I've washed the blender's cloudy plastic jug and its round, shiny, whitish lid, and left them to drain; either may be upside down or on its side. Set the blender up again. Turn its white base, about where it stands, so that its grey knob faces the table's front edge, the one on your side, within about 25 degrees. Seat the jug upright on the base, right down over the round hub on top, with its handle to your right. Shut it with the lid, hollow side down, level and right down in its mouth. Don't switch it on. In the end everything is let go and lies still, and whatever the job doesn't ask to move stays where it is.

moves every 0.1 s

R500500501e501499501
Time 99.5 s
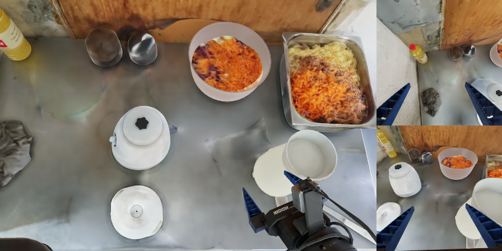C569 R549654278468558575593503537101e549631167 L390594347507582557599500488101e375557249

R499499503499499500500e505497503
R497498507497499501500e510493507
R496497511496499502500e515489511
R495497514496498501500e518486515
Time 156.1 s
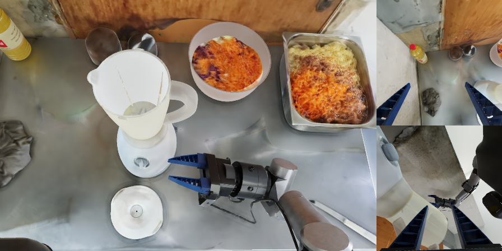C569 R494662285403476507506449414045e562630239 L390594347507582557599500488101e375557249

R467535496476487491500e490500524
R469537493476487489500e490497525
R473538491477488487500e489495526
R479539488477488485500e488492525
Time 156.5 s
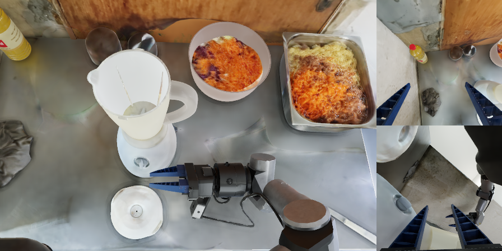C569 R483679280400496494507421439045e558629249 L390594347507582557599500488101e375557249

R485538487479489483500e488490524
R492538488480491481500e488488523
R499536488482493481500e488486521
R505534489484494480500e488486520
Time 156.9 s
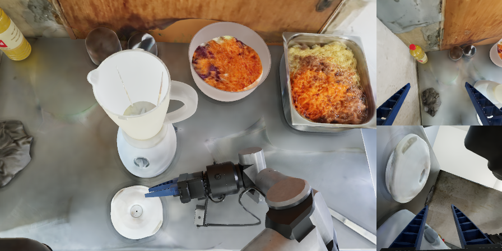C569 R481695274404521480487408464045e554625257 L390594347507582557599500488101e375557249

R511530491485495480500e489485518
R515525494488497482500e487483519
R518522497491499483500e485481521
R518517499493500485500e482479524
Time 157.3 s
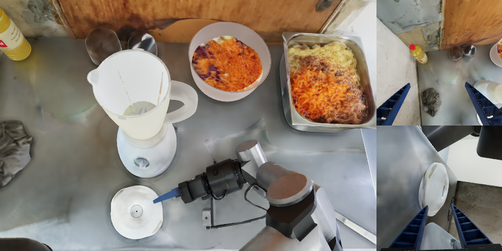C569 R488706271414542471463410478045e553622258 L390594347507582557599500488101e375557249

R516512501495500488500e479479527
R513508502497500491500e477480529
R509506502498500493500e476480530
R503503499498499495500e476480530
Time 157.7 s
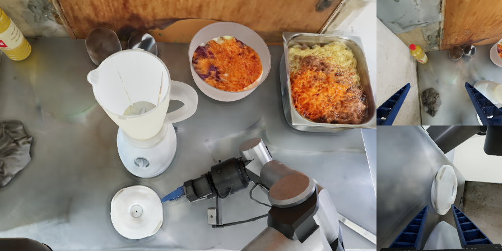C569 R493709272417547471456412482045e554621258 L390594347507582557599500488101e375557249

R500500499499498496500e476479531
R499499499499498496500e475479531
R499499499499498496500e476478531
R500499499500498496500e476478531
R500499499500498496500e476478530
R500499499500498496500e476478530
R500499499500498496500e476478530
R500499499500498496500e476478530
R500499499500498496500e476478530
R500499499500498496500e476478530
R500499499500498496500e476478530
R500499499500498496500e476478530
R500499499500498496500e476478530
R500499499500498496500e476478530
R500499499500498496500e476478530
R500499499500498496500e476478530
R500499499500498496500e476478530
R500499499500498496500e476478530
R500499499500498496500e476478530
R500499499500498496500e476478530
R500499499500498496500e476478530
R500499499500498496500e476478530
R500499499500498496500e476478530
R500499499500498496500e476478530
R500499499500498496500e476478530
R499501499500501500495
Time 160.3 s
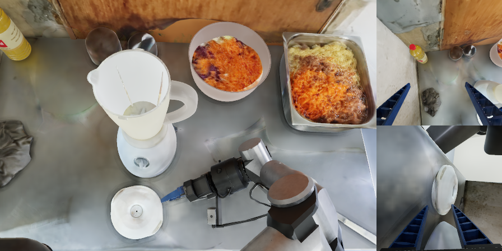C569 R493710272417548471456412483045e554621257 L390594347507582557599500488101e375557249

R499501498500503500495
R499501497500504500500
R500501498500504499500
R499500498501503499500
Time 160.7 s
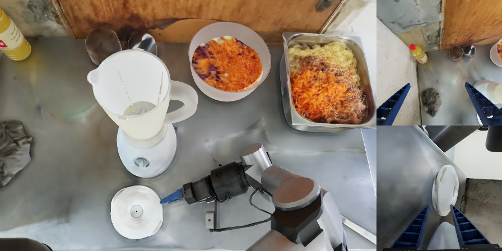C569 R492710271416548475454412486041e555620256 L390594347507582557599500488101e375557249

R499500498500504500500
R499500498500504500500
R500501498
R500500498501502500494e506501491
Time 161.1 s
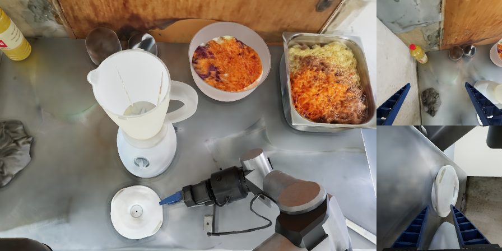C569 R492711270415548478453413487040e557620254 L390594347507582557599500488101e375557249

R499501498501503500494e507501489
R499501498500504500500
R499501497500504499500
R500501498500504499500
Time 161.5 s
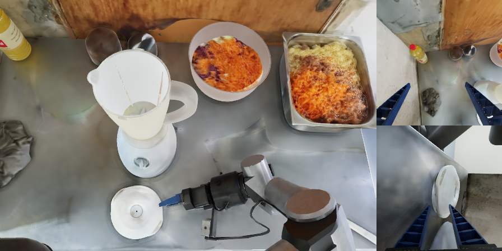C569 R491711269415549483452413490036e559619251 L390594347507582557599500488101e375557249

R500500498500504500500
R499500498500504500500
R500500498
R499500498501502500494
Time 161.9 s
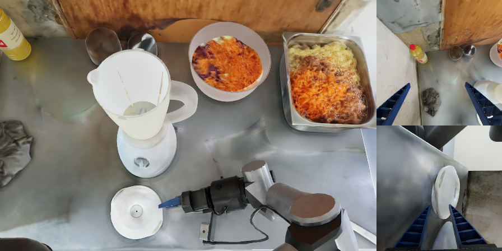C569 R491712268414549486451413492035e560619249 L390594347507582557599500488101e375557249

R499501499501503499494
R499501498500503499500
R499500498501503500500e505501491
R498501498501503500500e505501490
